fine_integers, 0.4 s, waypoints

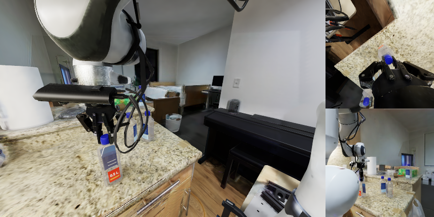R 438 339 168, 0 0 -100, 57 82 0, 31. Camera 98 362 363, 77 -56 -29, -58 -81 2
43789,33867,16836,-9370,-29979,72,3071

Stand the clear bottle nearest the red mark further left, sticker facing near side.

43952,33910,16826,-9393,-29982,73,2
